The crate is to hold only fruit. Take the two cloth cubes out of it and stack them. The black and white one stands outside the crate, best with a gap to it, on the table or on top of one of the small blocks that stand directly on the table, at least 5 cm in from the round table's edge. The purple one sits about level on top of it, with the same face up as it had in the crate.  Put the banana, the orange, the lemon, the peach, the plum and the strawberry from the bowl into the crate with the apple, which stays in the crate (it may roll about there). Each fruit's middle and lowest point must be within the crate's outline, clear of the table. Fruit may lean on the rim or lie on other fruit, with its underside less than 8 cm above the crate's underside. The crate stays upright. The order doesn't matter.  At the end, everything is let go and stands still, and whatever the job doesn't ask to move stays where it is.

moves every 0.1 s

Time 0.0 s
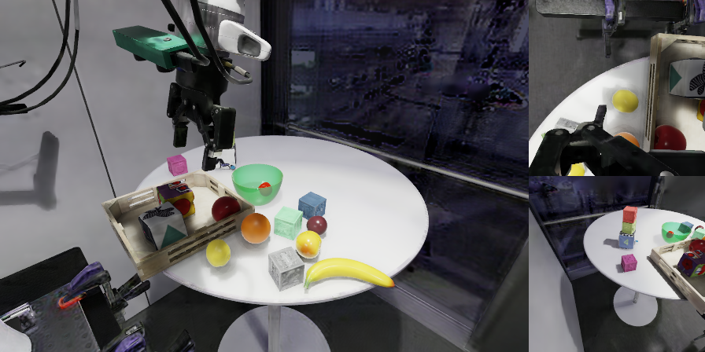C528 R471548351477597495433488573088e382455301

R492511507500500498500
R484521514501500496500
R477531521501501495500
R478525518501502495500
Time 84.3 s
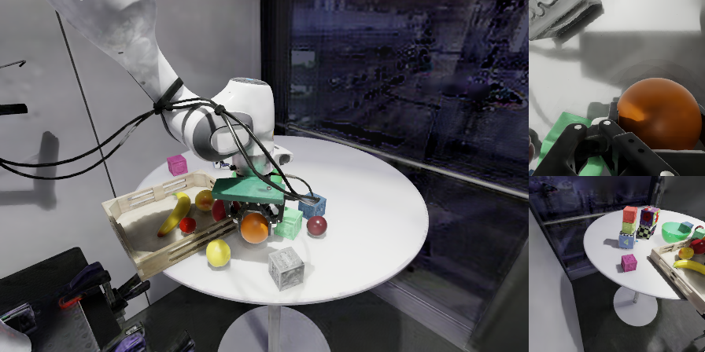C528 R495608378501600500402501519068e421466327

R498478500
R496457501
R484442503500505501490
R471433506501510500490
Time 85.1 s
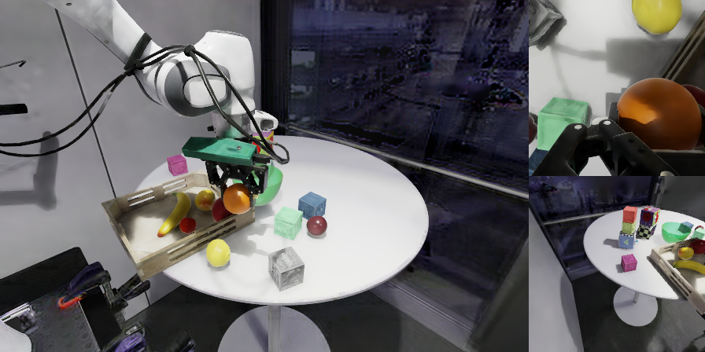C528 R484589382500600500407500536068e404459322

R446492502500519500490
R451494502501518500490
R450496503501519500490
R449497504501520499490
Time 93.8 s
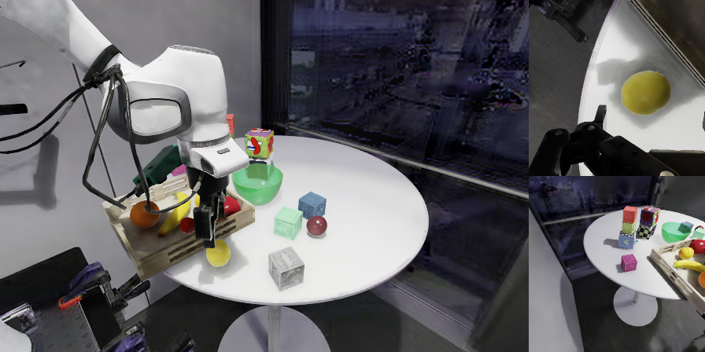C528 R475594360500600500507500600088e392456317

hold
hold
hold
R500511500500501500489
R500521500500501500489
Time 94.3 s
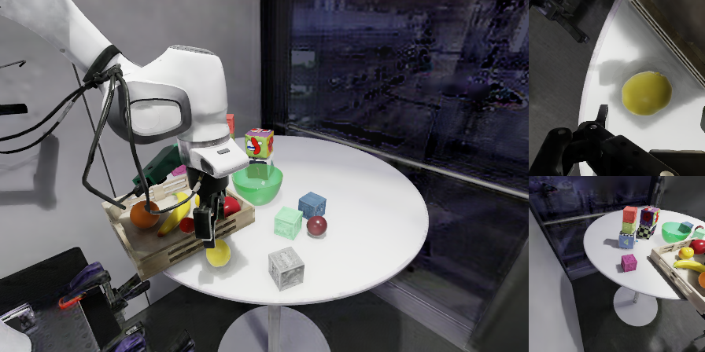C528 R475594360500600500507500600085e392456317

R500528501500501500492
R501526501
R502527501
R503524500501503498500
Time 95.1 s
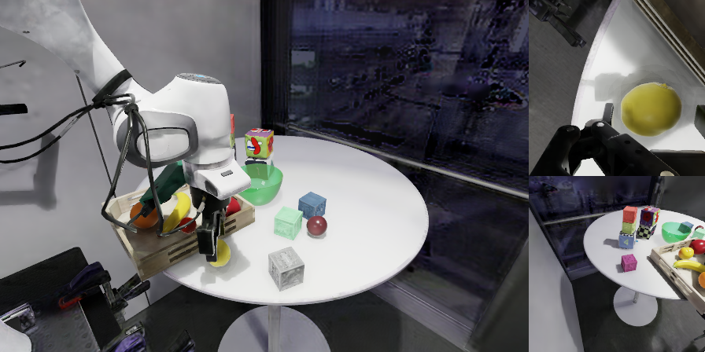C528 R475604360498600500506500600077e402458319

R502516499500503498500
R503516499501503497500
R503514500501503497500
R502511500501503498500
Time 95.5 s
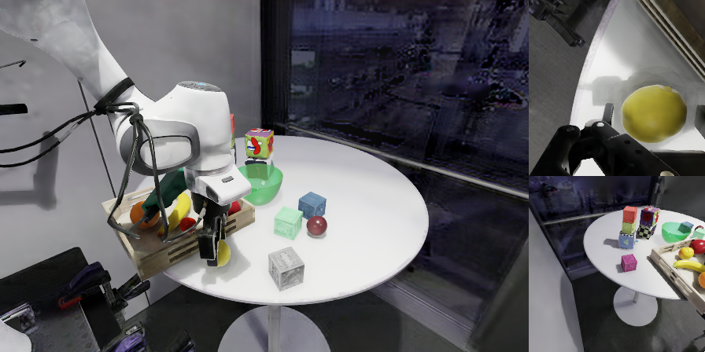C528 R475607360498600500506500600077e405459319

R501508499501503498500
R502506500501502498500
R502505500501502497500
R502505500501502497500
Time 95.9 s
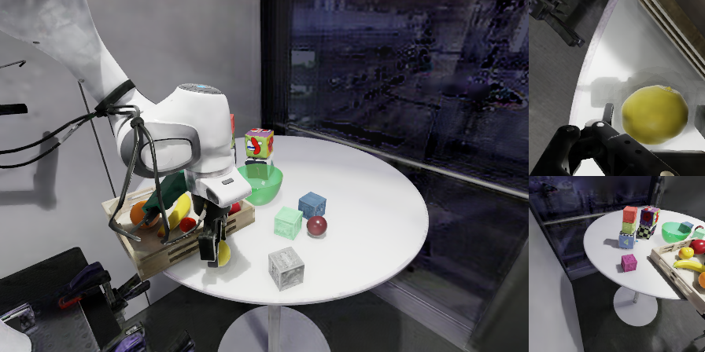C528 R475608360498600500507500600077e406459319

R501505499
R499504499
R499502500
hold
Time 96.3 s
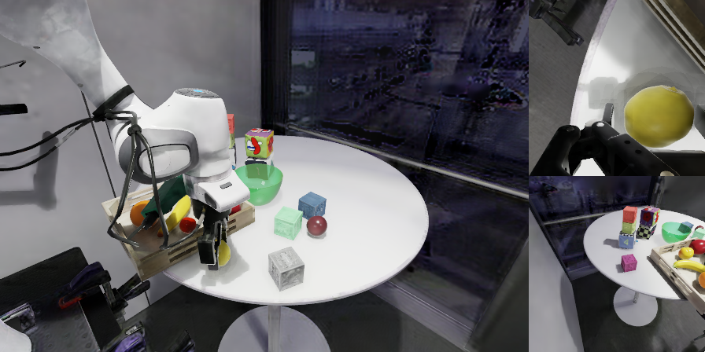C528 R475609359500600501508499600077e407459319

R499499501
R499498501
hold
hold
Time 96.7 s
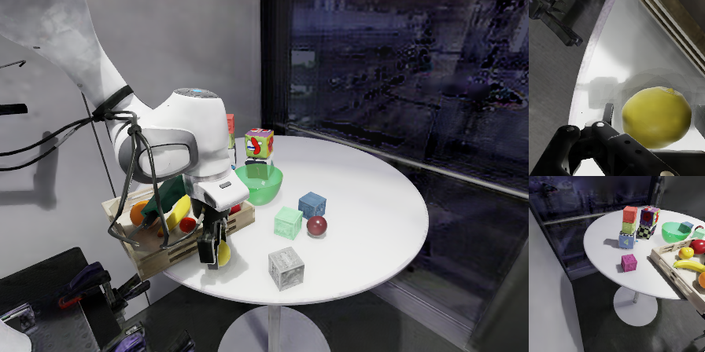C528 R475609360500600501508499600077e407459319

hold
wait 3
R500499500499500500460
R500499500499500500460
R500499500499500500460
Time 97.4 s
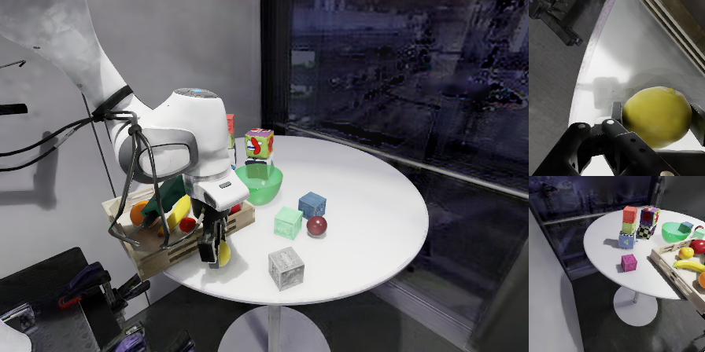C528 R475609360500600500508500600060e407459319

R500499500500500500460
R499499499500500501460
R499500499500500501460
R499500499500500501460
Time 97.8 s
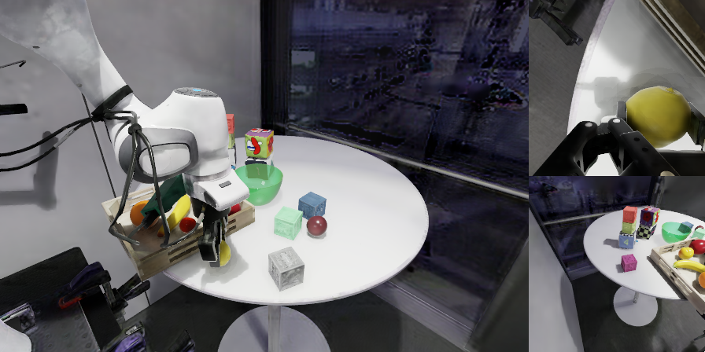C528 R475609360501600500508500600055e406459319

R495479501500501501460
R492459502
R488452504500509500490
R485452506500515499490
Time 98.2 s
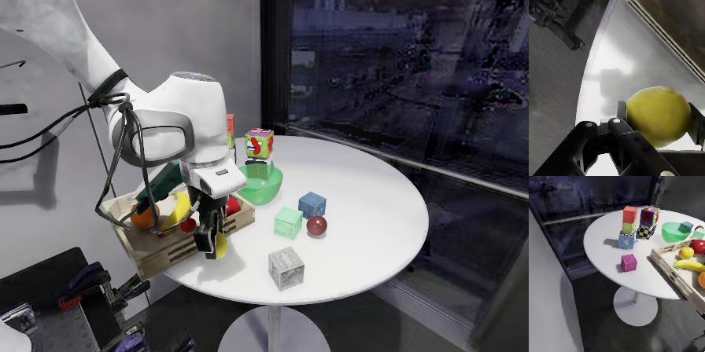C528 R474601360500600500514500599055e399457319

R480461507500520499490
R475470507501524500490
R471478508501525500490
R470482508501526500490
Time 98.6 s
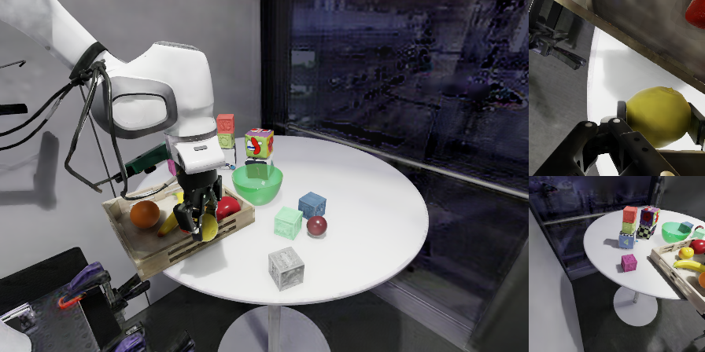C528 R469592362500600499536501593055e385456317

R469485509501527500490
R468487510501527500490
R467490510501527500490
R467492510501526500490
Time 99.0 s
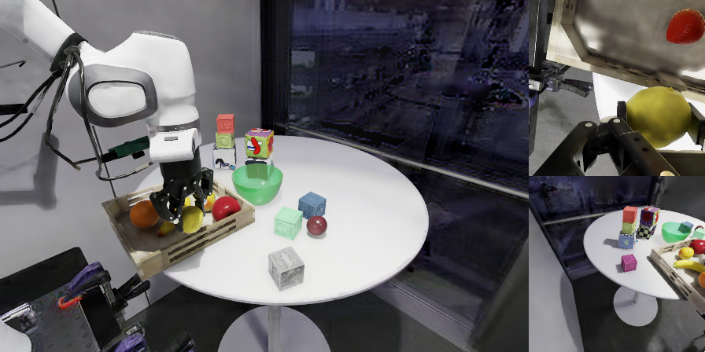C528 R462589364500600499556501583055e377456317

R466496511501526500490
R467499511501527500490
R468505510502527500490
R470509510502527500490
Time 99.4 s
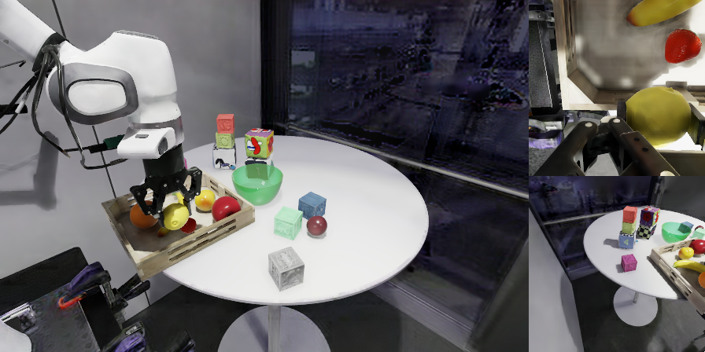C528 R452590367500600499578501562055e369457317

R474519509502525500490
R478526509502523499490
R486522509502516499490
R491524508502509500490
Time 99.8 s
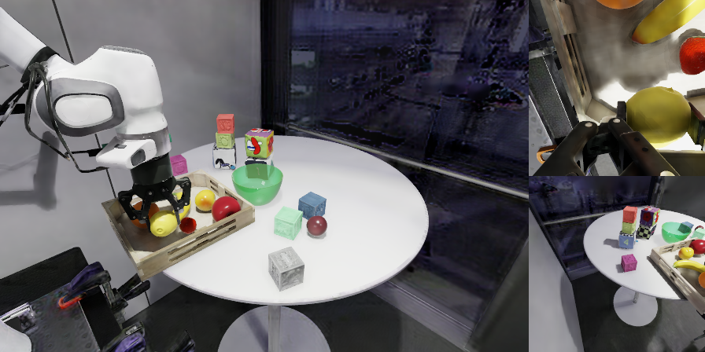C528 R445595368501600497589501545055e367458318

R496525509503505500490
R499526510503503501490
R499525509503502501490
R500523509503501502490
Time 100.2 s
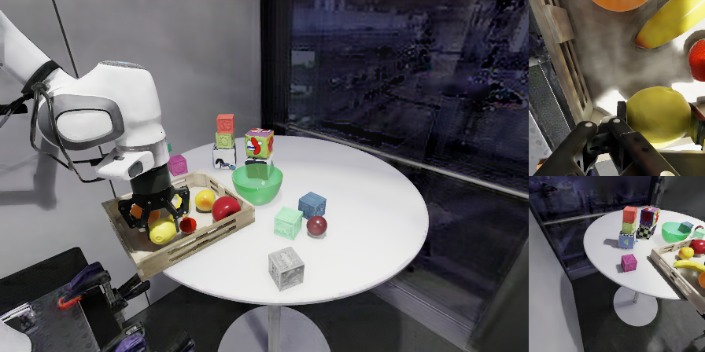C528 R444601368501600498590500543055e371457320

R500519509503501501490
R501517509
R501516508
R500515508
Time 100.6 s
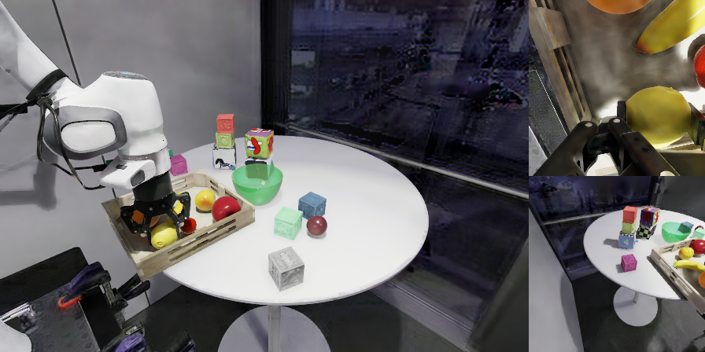C528 R444604368501600499591500542055e376457321

R500514507
R501511507
R501509507
R502506507
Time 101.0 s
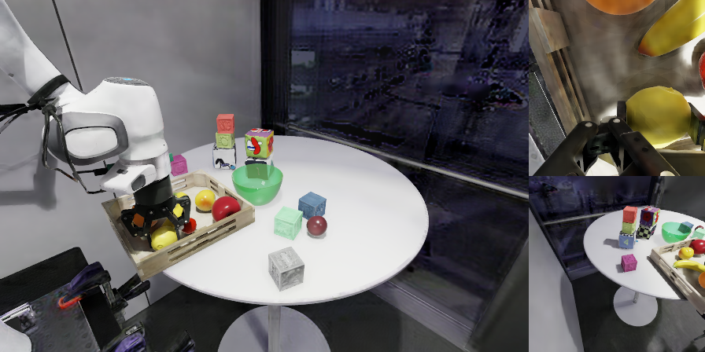C528 R444607368500600499591500542055e379457322

R502505507
R502504507
R502504507
R501504506
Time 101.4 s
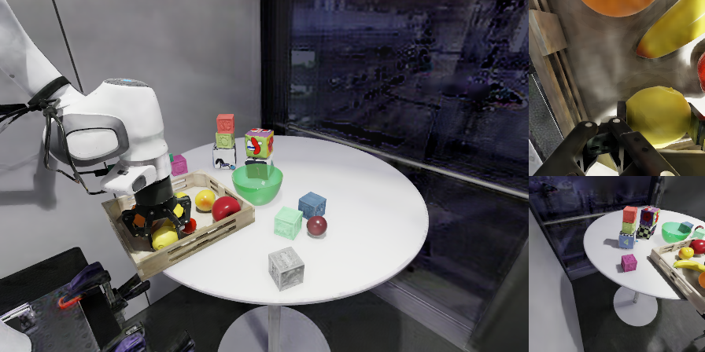C528 R444607369501600499591499542055e381457322

R501503505
R501501503
R501500503
R501499502
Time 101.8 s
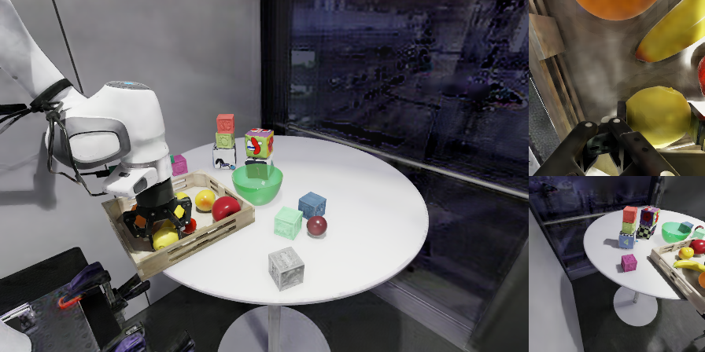C528 R444608370500600500591500542055e383457323

R501498502
hold
hold
hold
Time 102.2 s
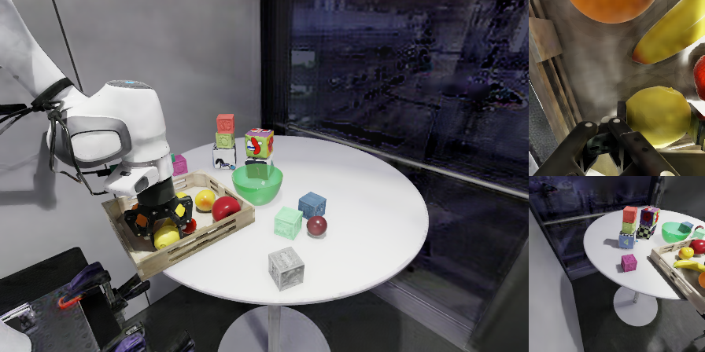C528 R444608371501600501591499542055e383457323

hold
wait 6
R499500498499500500520
R499499498499500500520
R500499499499500500520
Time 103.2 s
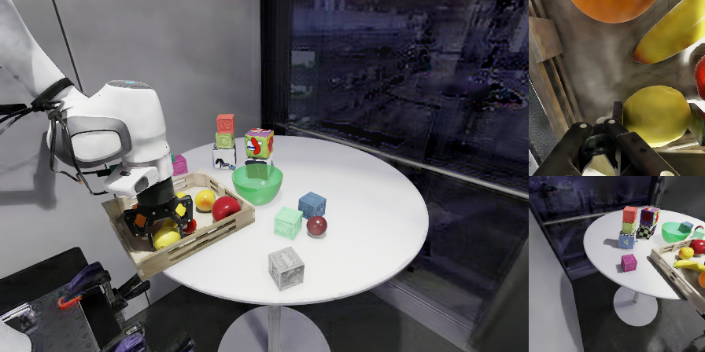C528 R444608370500600500591500542067e383457323

R500499499500500500513
hold
hold
hold
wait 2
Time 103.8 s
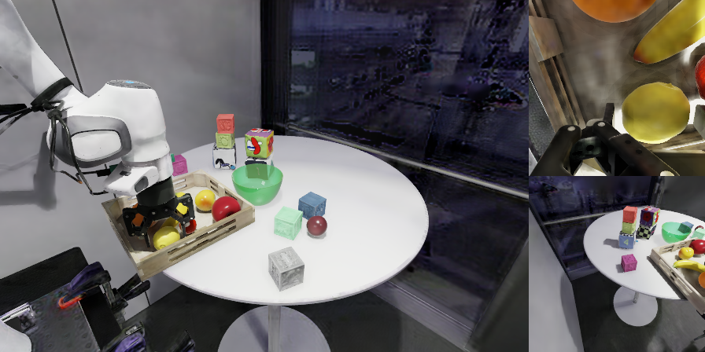C528 R444608370500600500591500542075e382457322

R503478500
R505457500500499500500
R520453504501497500500
R533457508501494499500
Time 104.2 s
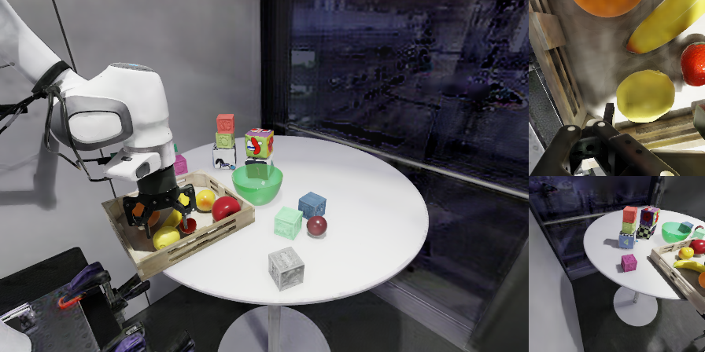C528 R447599370500600499591501542075e375457321

R539469509502492499500
R544484508501491501500
R549495507501491502500
R551502509501491503500
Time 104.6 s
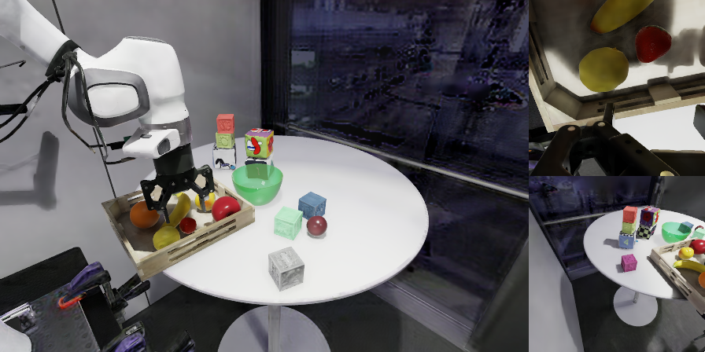C528 R459591371504600498588497548075e375457321

R552508512502491504500
R552511514502491505500
R553512515503491505500
R553513516503491505500
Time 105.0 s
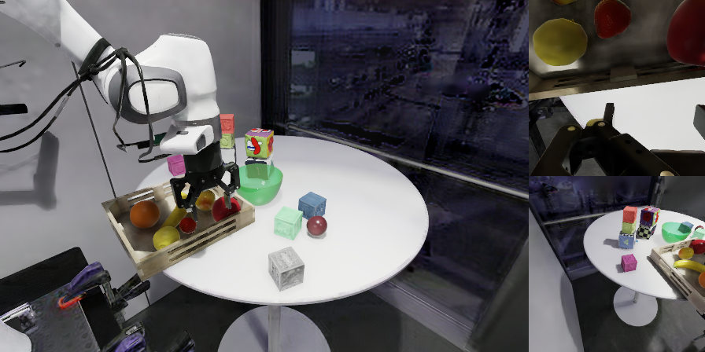C528 R474590372504600497585498553075e390457321

R553513516503491505500
R553513516503491505500
R553513516503491505500
R553514516502490504500
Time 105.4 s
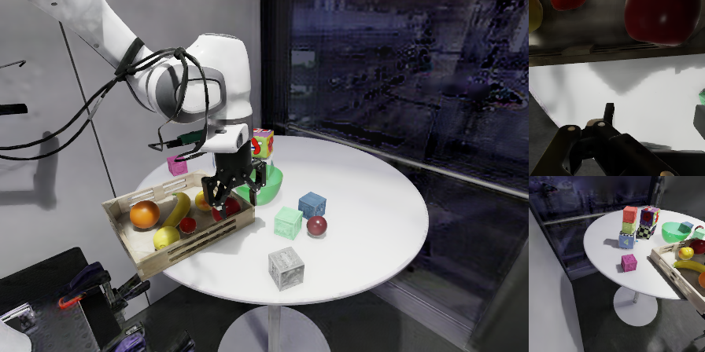C528 R488590375503600498581498559075e405459320

R553514516502490504500
R553515516502490504500
R553516516502490504500
R554516516502490504500
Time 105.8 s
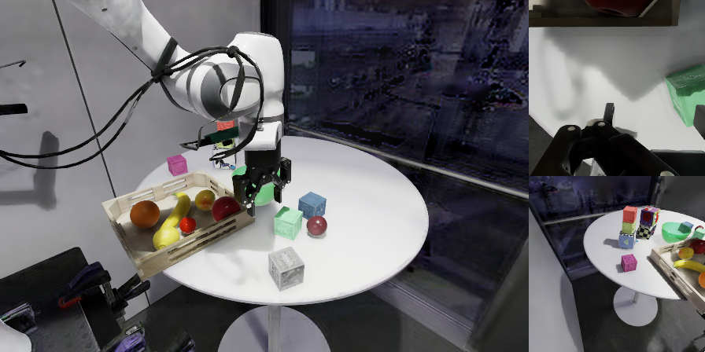C528 R503590377503600499577499564075e418463318

R554517516502490503500
R553518517501490503500
R550519516501491503500
R538519514501492503500
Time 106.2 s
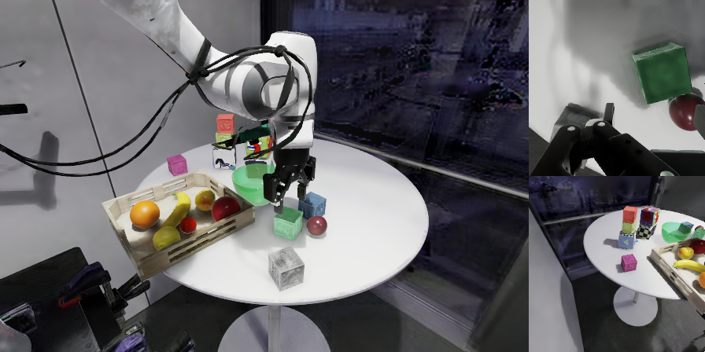C528 R517590379502600499573499569075e429469318

R534519513501493503500
R529519512501493503500
R527518511500493502500
R524517510500494502500
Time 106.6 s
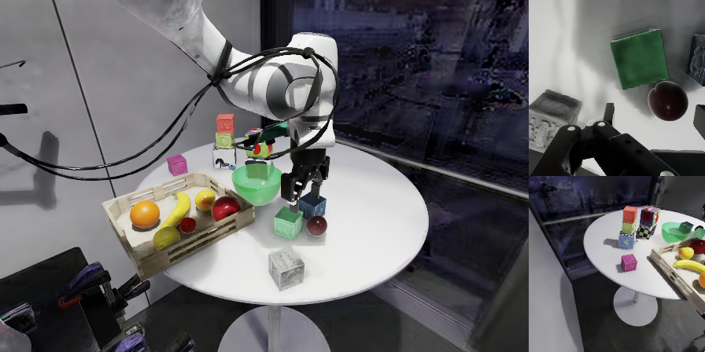C528 R525591380502600500570499571075e435473318

R520518509500494502500
R517518508500495502500
R515518507500495502500
R514518506500495502500
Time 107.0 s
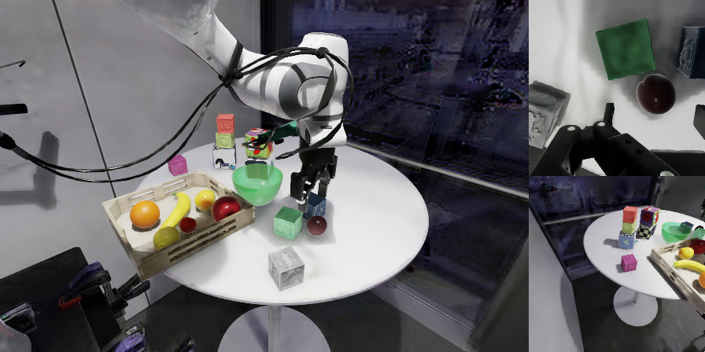C528 R530591381501600500569499572075e438476319

R513518506500495501500
R513518506500495501500
R510518505500495501500
R507518505500496502500
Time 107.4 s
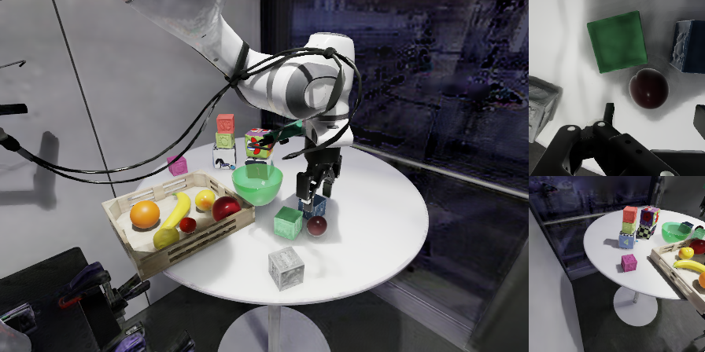C528 R532591382501600500568499573075e440478319

R504518504500496502500
R503518504500496502500
R502518504500496501500
R502518504500496501500
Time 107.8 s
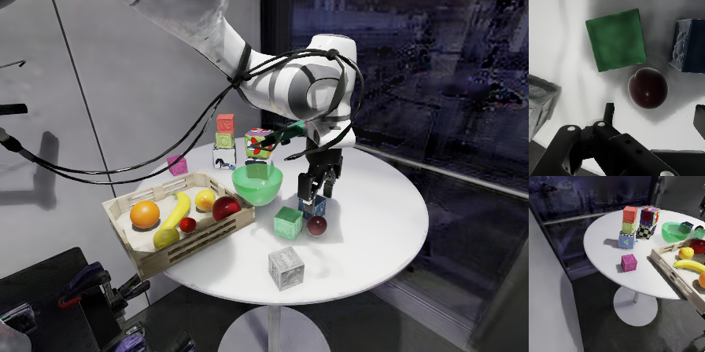C528 R533592382501600500567500574075e441479320

R502516504500497501500
R503511504
R503506503
R503501501
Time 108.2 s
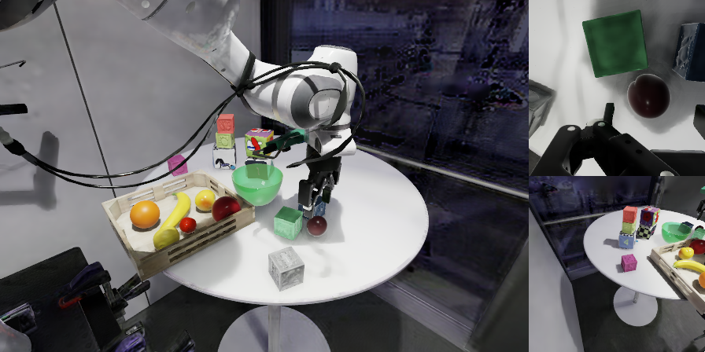C528 R533596383499600500565501576075e443481321

R502498500
R501497500
R500497500
R499498499
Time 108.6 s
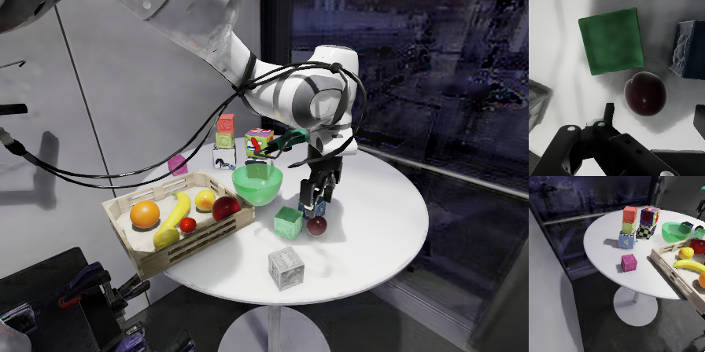C528 R534595383500600500565500576075e443482321

R498499499
R498499498
R498499498
R498499498
R498499498
R498511498
R499520498
R500527498
R500524500
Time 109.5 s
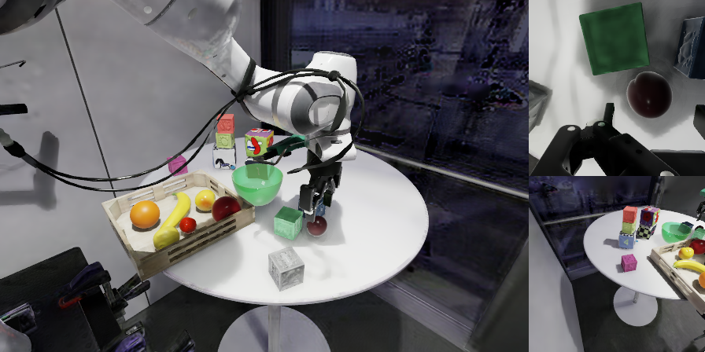C528 R534599382500600500565500576075e444482321

R500523502
R501521503
R501520504
R501519504
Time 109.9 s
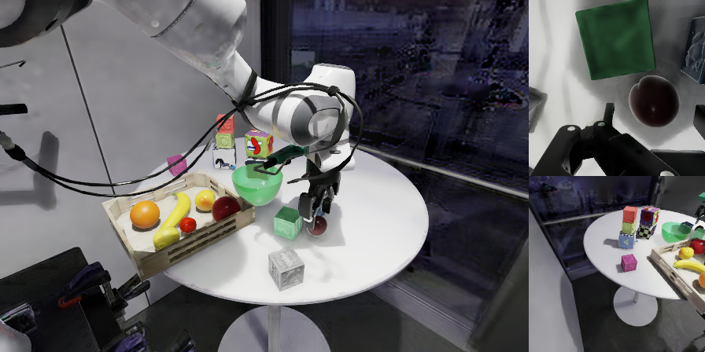C528 R534603382500600500565500576075e445484321

R501518504
R501517503
R501516503
R501516503
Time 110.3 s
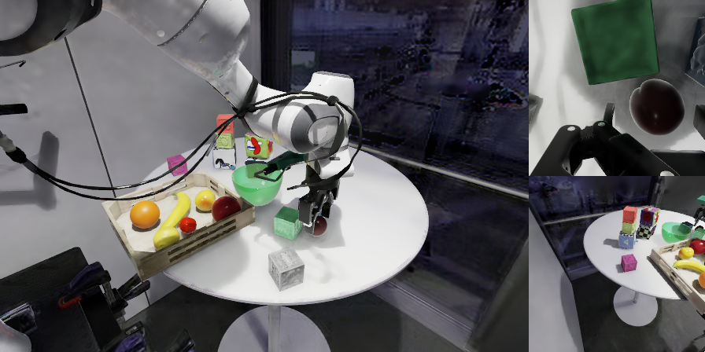C528 R534607382500600500564500577075e446485322

R501513503
R501510504
R501508504
R501506504
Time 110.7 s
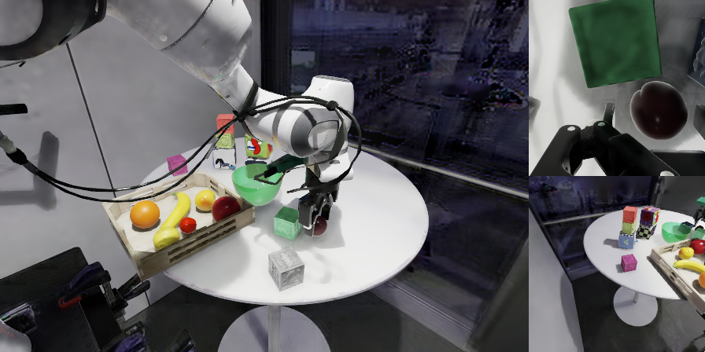C528 R533608382500600500564500577075e447486322

R501506503
R501506503
R501506503
R501505503
R502503502
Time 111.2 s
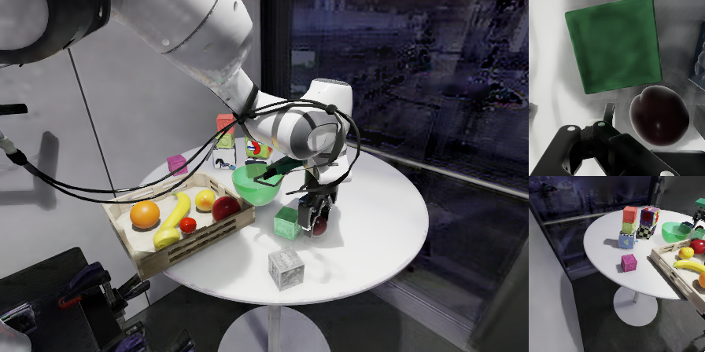C528 R533610382500600500565500576075e447486322

R502500501
R503499501
R502498501
hold
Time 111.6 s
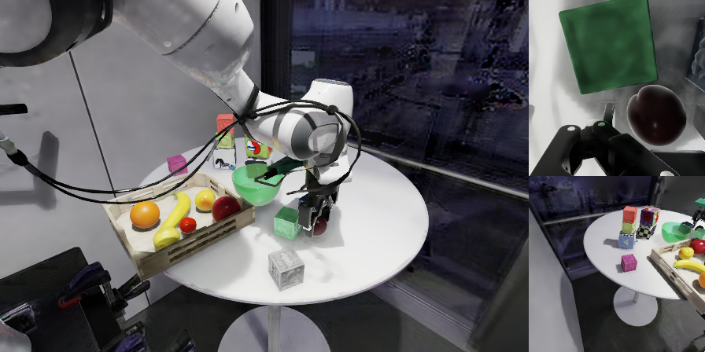C528 R534610383500600500565499576075e448487322

hold
hold
hold
R499500499499500501460
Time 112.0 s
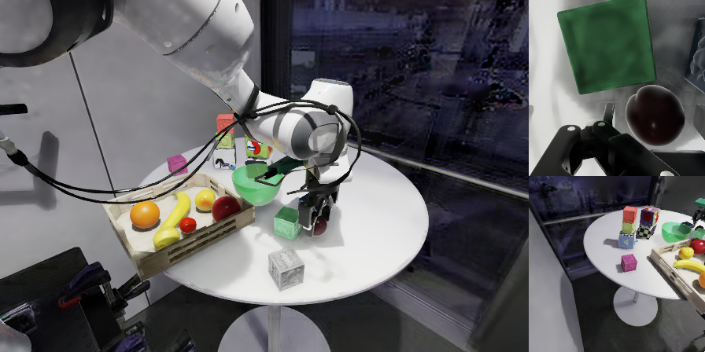C528 R534610383500600500565499576074e448487322

R499500499499500501460
R499500499499500501460
R499500499499500501460
R499500499499500500460
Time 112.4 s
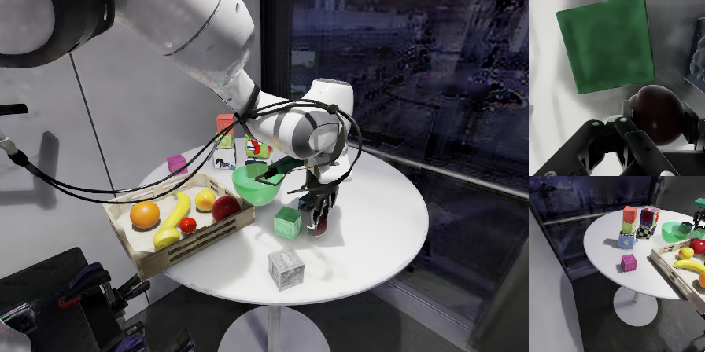C528 R534610383500600500565500576046e448487323

R499500499500500500460
R499500499500500500460
R499500499500500500460
R499477499
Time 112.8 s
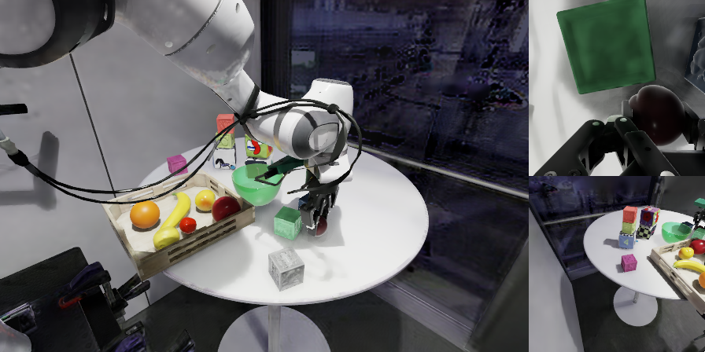C528 R534610383500600500565500576046e447487323

R498453499
R491434503500497500490
R481422508501494500490
R467428514501486501490
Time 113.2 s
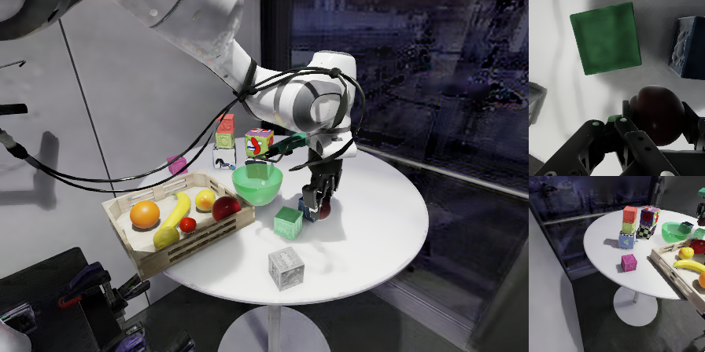C528 R534595384501600498564500577046e443482323

R457440516502478502490
R448460516501475502490
R444474515501474502490
R452485509501478502490
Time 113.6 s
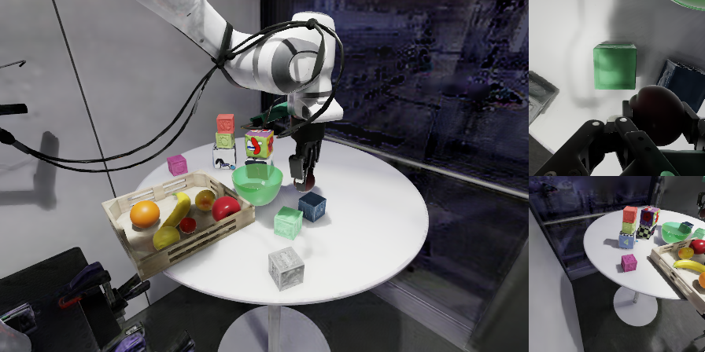C528 R525583391501600498549501587046e435475323

R452491508502478502490
R452493509502477502490
R458494508502481501490
R456495510502480500490
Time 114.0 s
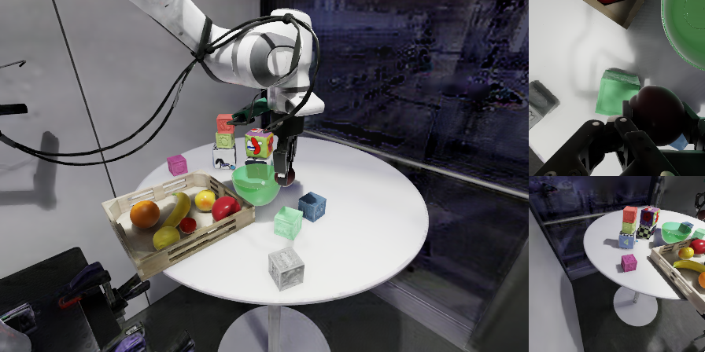C528 R513581396499600497529503596046e429471324

R454497513503478500490
R460498511503480500490
R458499512503479499490
R456499513503478499490
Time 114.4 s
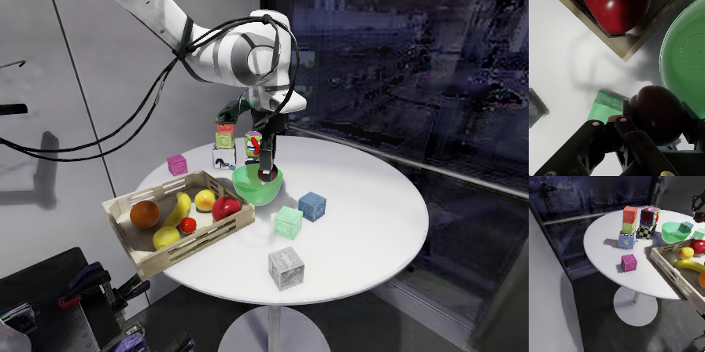C528 R502581401499600497510503599046e425468324

R461499511503481499490
R458499513503479499490
R457499514503478499490
R462499511503481499490
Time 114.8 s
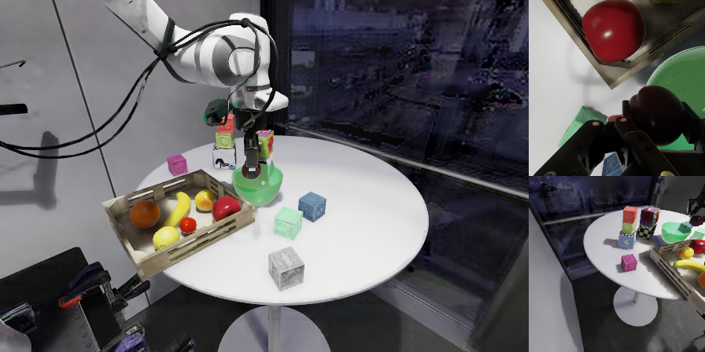C528 R491582407499600498491502600046e421466325

R460500512503480499490
R458500513503478499490
R463500511503480499490
R460501512503479499490
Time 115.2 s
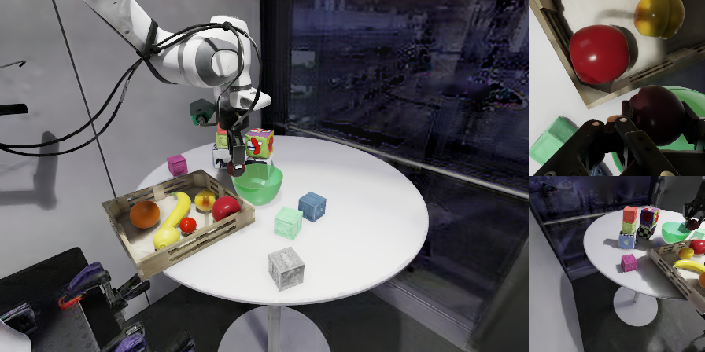C528 R482583411499600498475502597046e418465326

R458502513503478499490
R464502511502481499490
R462505512502480499490
R461507513503478499490
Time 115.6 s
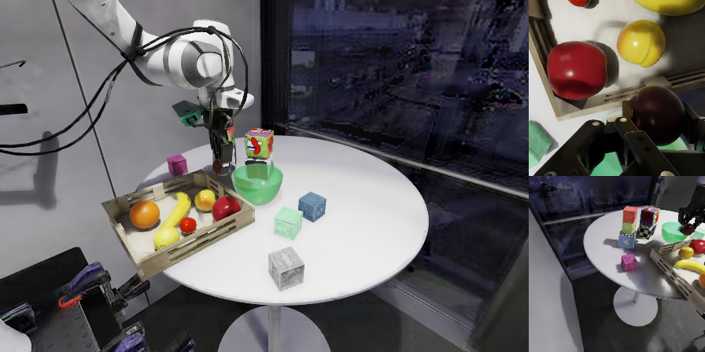C528 R470585417498600498456501590046e415464328

R467506510503480499490
R466511511503479499490
R465514511502478498490
R471514510502480498490
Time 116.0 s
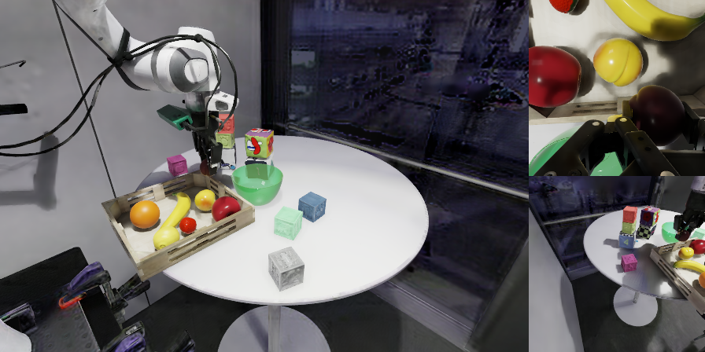C528 R460588421498600498440501580046e414464330

R471521511502480498490
R473527512503481499490
R476530511503482500490
R481532509503487500490
